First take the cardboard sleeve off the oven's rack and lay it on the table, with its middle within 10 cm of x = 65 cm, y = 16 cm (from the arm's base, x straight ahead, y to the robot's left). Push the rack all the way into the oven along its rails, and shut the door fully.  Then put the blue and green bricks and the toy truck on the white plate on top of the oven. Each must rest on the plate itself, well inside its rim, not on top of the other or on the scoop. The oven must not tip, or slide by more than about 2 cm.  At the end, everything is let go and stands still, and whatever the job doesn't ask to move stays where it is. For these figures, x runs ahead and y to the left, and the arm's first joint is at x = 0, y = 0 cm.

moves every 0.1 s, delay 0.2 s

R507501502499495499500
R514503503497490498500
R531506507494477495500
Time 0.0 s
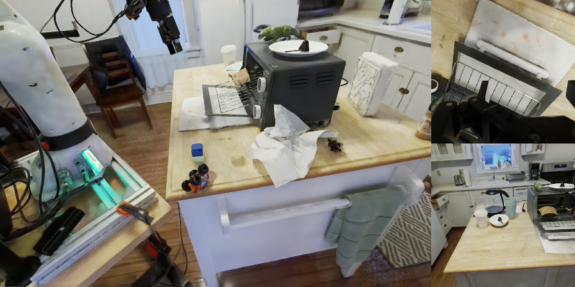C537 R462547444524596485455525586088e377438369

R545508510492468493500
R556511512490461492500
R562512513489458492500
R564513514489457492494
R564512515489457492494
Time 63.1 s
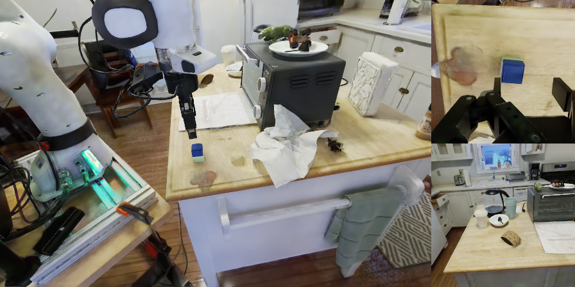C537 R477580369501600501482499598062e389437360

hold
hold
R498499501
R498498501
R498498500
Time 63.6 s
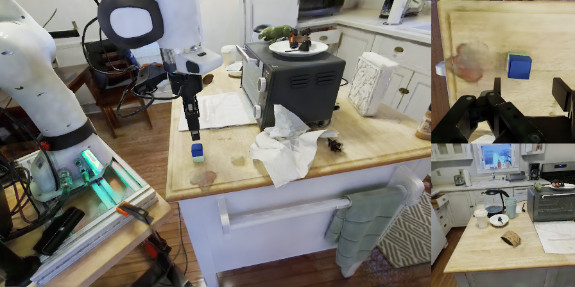C537 R479580368500600500484500599062e391437361

R498498500
R498498501
R499498501
R499498501
R499498501
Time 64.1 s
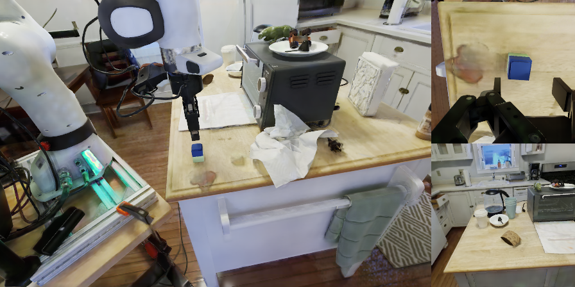C537 R479580367499600499484500599062e391437361

R499498501
hold
hold
hold
hold
hold
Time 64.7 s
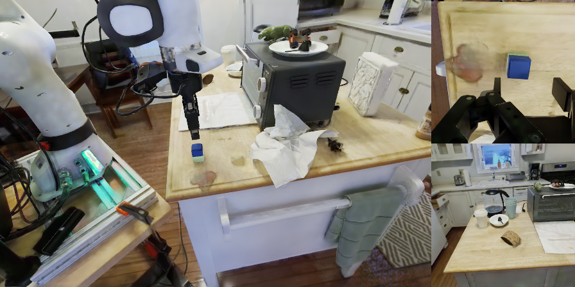C537 R479579368500600500484500599062e391437361

R499501500
R499507500500501500500
R499512499500502500500
R500521499500505499500
R502530498500507499500
R503537497500508499500
R503540497500509500500
R505537498499507500500
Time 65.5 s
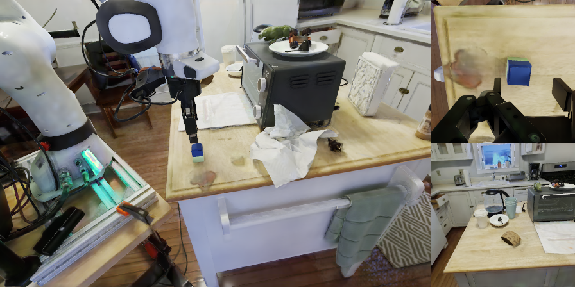C537 R477583367500600500486500599062e394437362

R506532498499505500500
R506525497
R507519497
R507513496
R508508496
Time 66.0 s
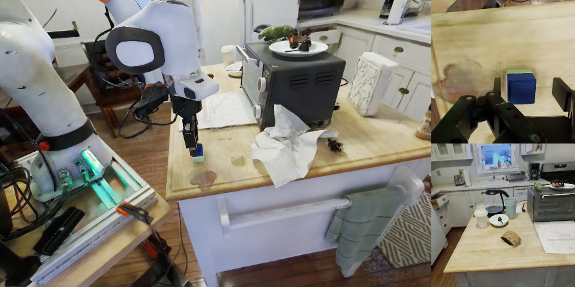C537 R476594368499600500494499600062e405438366

R508506496
R508505496
R508504496
R508505496
R507505496
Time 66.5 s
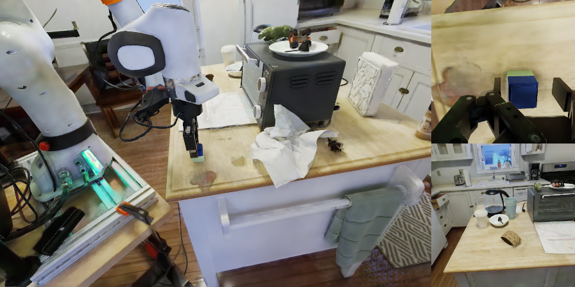C537 R476595368499600500494500600062e408439368

R504504497
R502503498
hold
hold
hold
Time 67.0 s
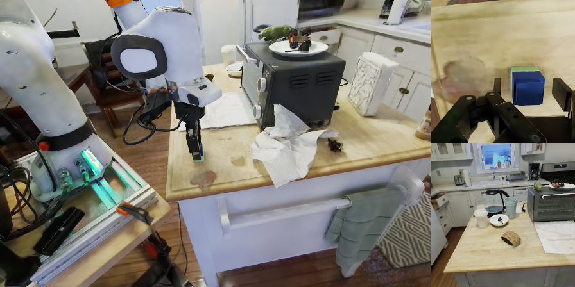C537 R478596367500600500493500600062e410439369

R500498501
R500498501
R499498501
R499498501
R499498501
R499498501
R499498501
R499498501
R499499501
R498499501
R498500501
R497500501
R497500500
R498500500
hold
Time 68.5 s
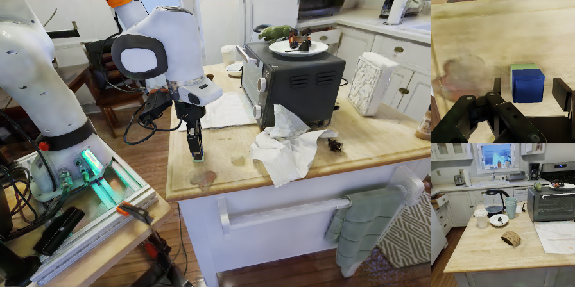C537 R478596367500600500493500600062e410439369

hold
hold
R499500500500500500460
R499500500500500500460
R500500500500500500460
R500500500500500500460
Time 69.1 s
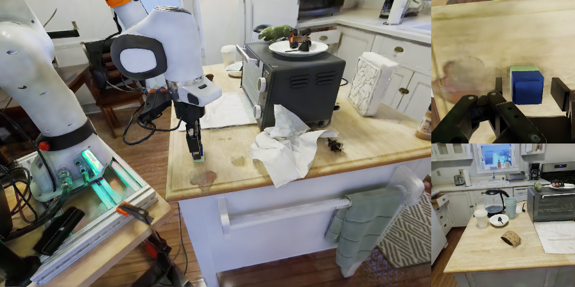C537 R478596367500600500493500600054e410439369

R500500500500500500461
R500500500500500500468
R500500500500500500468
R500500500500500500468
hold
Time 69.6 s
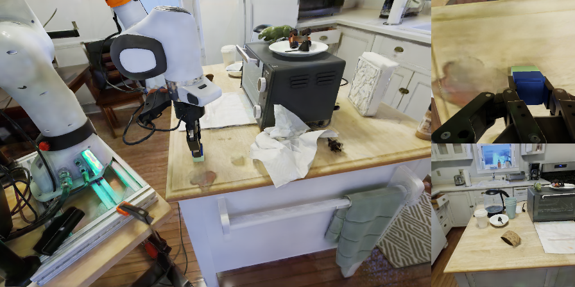C537 R478596367500600500494500600032e409439369

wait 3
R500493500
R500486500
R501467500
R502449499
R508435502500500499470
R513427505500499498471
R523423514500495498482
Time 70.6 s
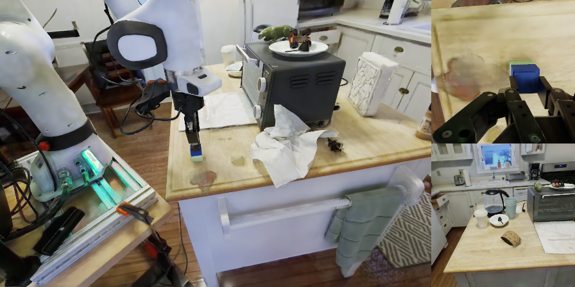C537 R478588368498600500491500600023e401438365

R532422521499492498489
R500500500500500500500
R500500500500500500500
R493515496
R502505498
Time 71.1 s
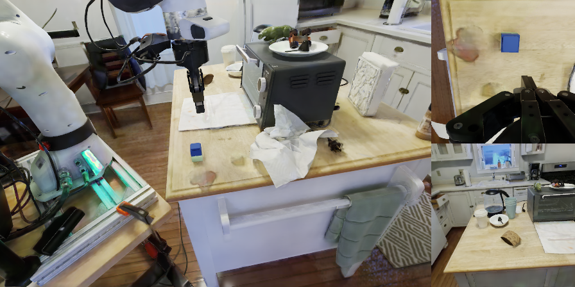C537 R482568371499600502487498599000e383438358

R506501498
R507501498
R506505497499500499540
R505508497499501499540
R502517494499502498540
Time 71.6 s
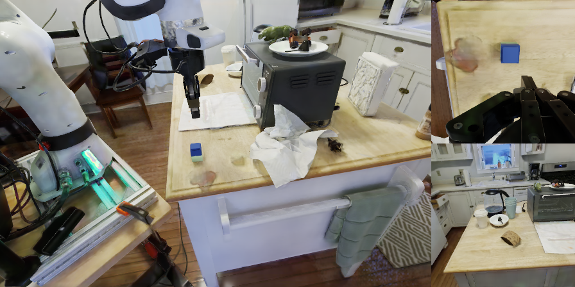C537 R481569371498600502487498599001e383438358

R500526492498502498540
R497534491498503498540
R495539490497503499530
R496541490497503499522
R498542490497502499512
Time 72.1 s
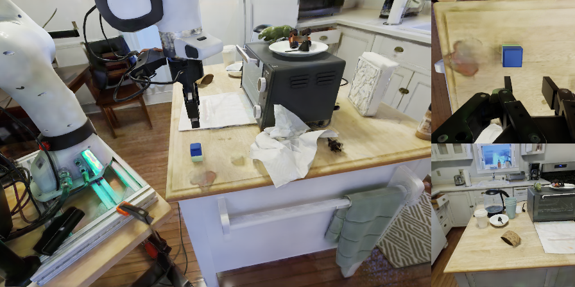C537 R480574370500600502489498599045e387438359

R500543491497502499500
R502544493497501499500
R503541495
R504537497
R505529498
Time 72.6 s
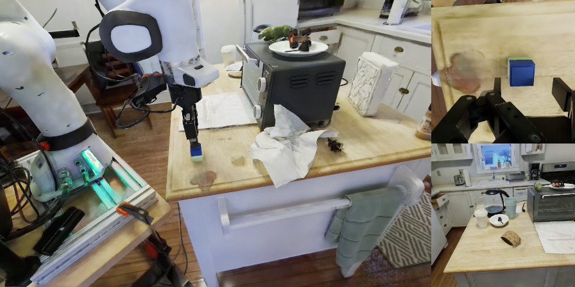C537 R478587368501600500491500600061e398437363

R505522498
R506514497
R507508498
R507505498
R507504499
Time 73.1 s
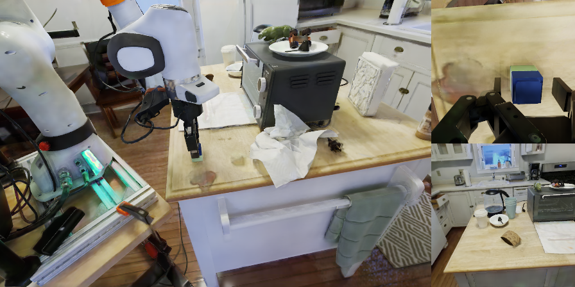C537 R477595368500600500491500600061e408439368

R506504499
R506504499
R505504499
R504503499
R502502499
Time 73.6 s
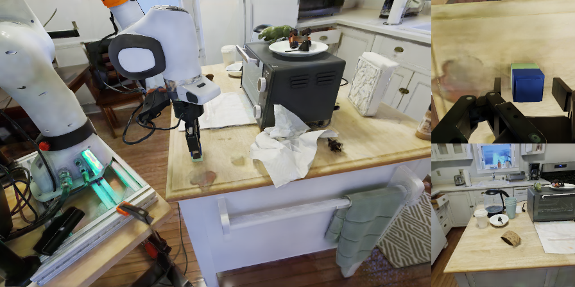C537 R478596367501600500491500600061e409439369

hold
hold
hold
hold
hold
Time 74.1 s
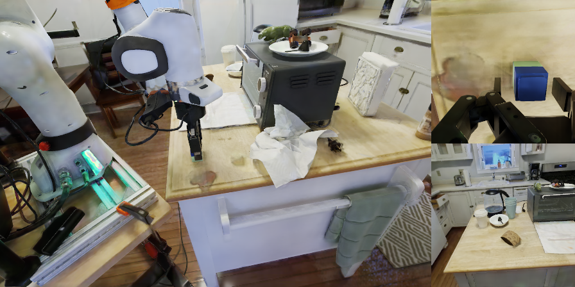C537 R479597367501600499490501600061e411439370

R499499501501500500460
R499499501501500500460
R499499501501500500460
R499499501500500500460
R499499501500500500461
R499499501500500500468
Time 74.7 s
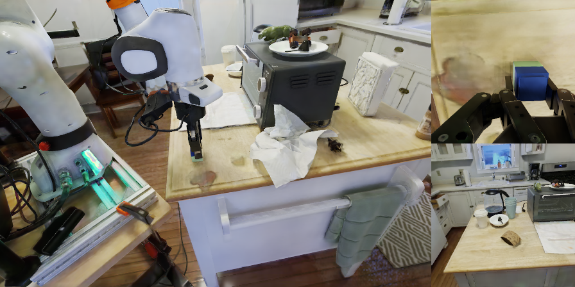C537 R479597367501600499490501600035e411439370

R499499501500500500468
R499499501500500500468
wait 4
R499492500
R499485500
R498466500
R498449499
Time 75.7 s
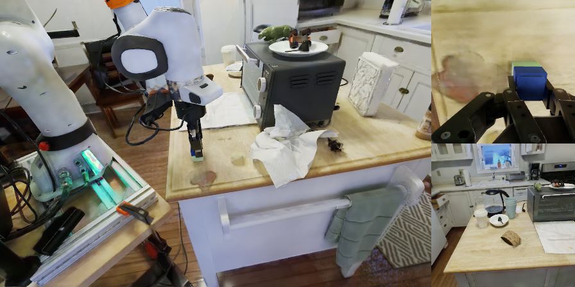C537 R479596367501600499489501599032e409439369

R505434502501501500490
R511426505501500499490
R522421513501496499490
R530420520500493500490
R538421525499490500490
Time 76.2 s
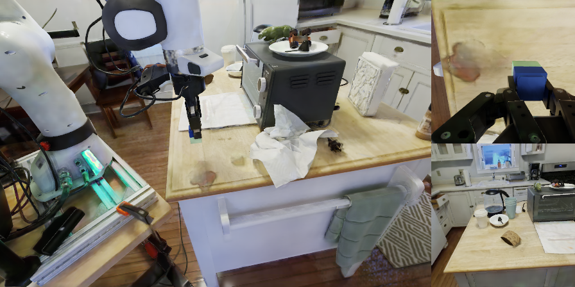C537 R481578369501600500487500599032e393437361

R542423531499488501490
R545426534499486502490
R546428536500485503490
R552435539500484503490
R558441542499484504490
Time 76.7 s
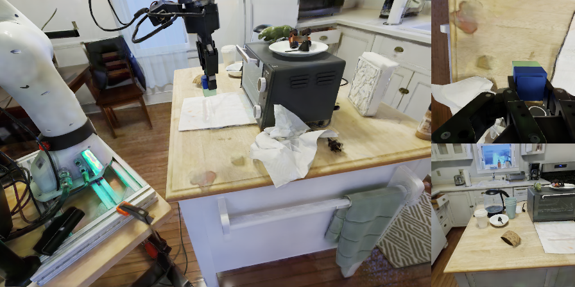C537 R495545379504600500473501596032e384438358

R567457548499483505490
R575471554498483506490
R581489558498483506490
R585502561497483507490
R587510562497483507490
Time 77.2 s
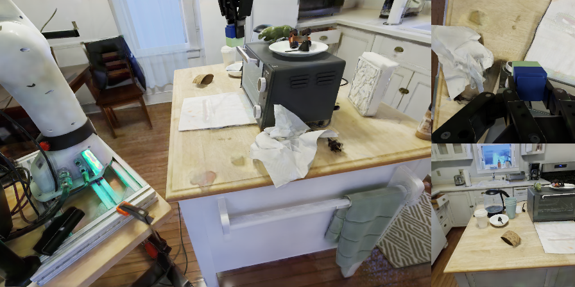C537 R515525394504600502455500589032e398438367

R588513563497482507490
R585514562497483506490
R582515559498484506490
R565525547499487505490
R550534535500490505490
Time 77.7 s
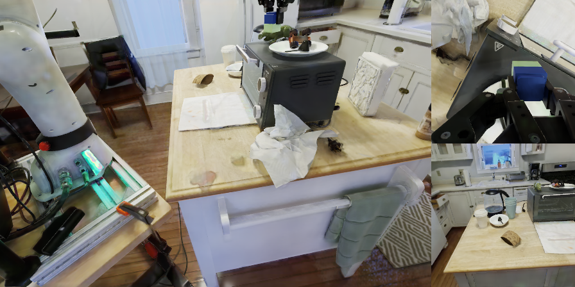C537 R542525414500600498439501579032e424446385

R532536522501493504490
R519532514502495504490
R510522511502497504490
R506514510503497503490
R504510511503497503490
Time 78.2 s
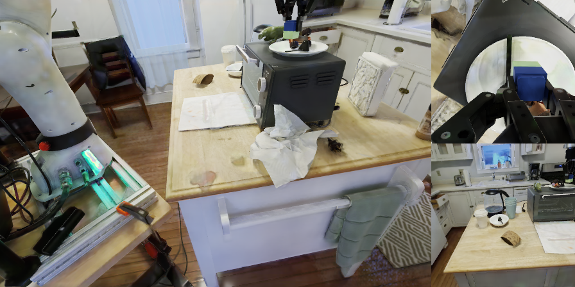C537 R554533420498600495434502575032e439456393

R502510511503497503490
R501511511503498503490
R501513511503498503490
R502512509502498503490
R503509505
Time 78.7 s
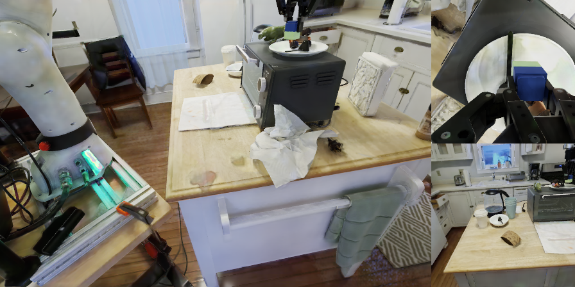C537 R554533421498600496434501575032e440457394

R503505502
R502500501
R500498500
R499497500
R498498500
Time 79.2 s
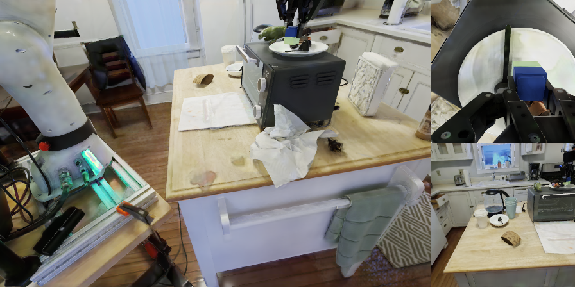C537 R555536423495600498432498574032e443460394

R498499500
R497500500
R497500500
R497500500
R498500499
R498500499
R498500499
R498500499
R498500499
R498499499
R498499499
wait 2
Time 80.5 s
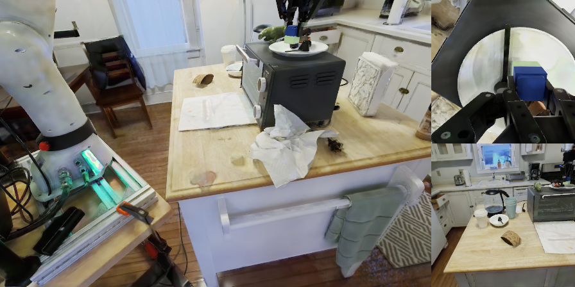C537 R555536423495600498432498574032e443460394

hold
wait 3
R499504502
R498508502
R496514503
R496517503
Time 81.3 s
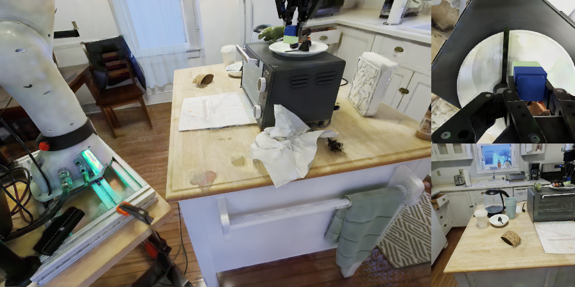C537 R554536423495600498432498574032e442459394

R497517502
R498515501
R500511500
R501507499
R502503499
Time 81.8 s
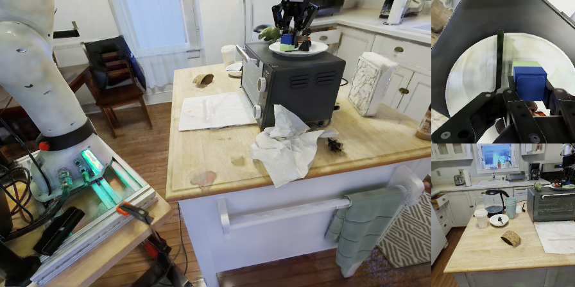C537 R552542424494600498432497573032e442459394

R502501500
R502501500500501499515
R503501500500501499515
R503501500500501499515
R503501500500501499508
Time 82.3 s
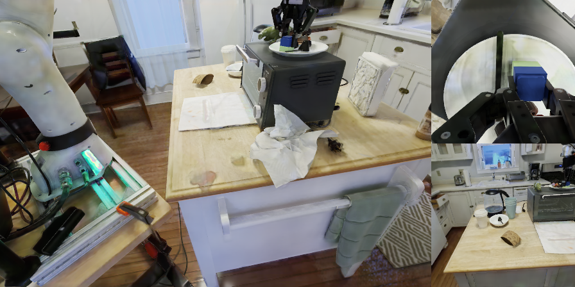C537 R552543423494600498432497573035e441459394

R502501500
hold
hold
hold
hold
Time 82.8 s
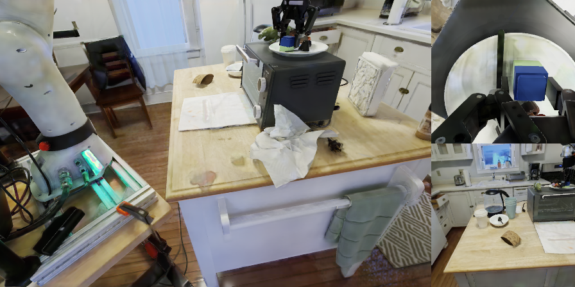C537 R553543424495600498432498574046e441459394

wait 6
R500494499
R500489499
R500476499
R500464500
R496454498500500501512
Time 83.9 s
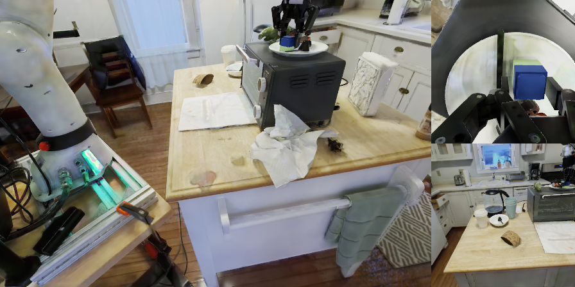C537 R553542424496600499433498574046e441458394

R492449497500500501512
R486452494500500502532
R481457492499500502522
R482468493499500502529
R485478495499500502520
